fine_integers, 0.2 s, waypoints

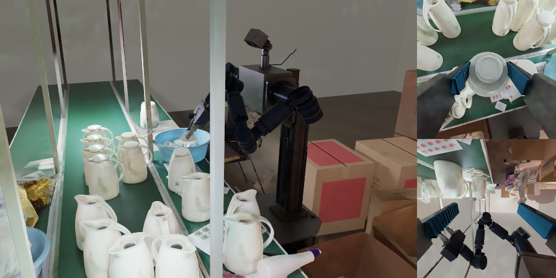R 192 17 201, 17 96 -20, -98 18 1, 92. L 490 193 362, 54 -16 -82, -25 -97 3, 54. Camera 950 1741 926, -32 -88 -34, -94 34 0
19189,1651,20143,-12077,14565,9910,9187,49028,19279,36191,28892,-3502,8901,5366

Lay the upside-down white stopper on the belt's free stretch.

19191,1651,20148,-12069,14553,9911,9200,53049,19111,33967,28733,-2632,8677,1259
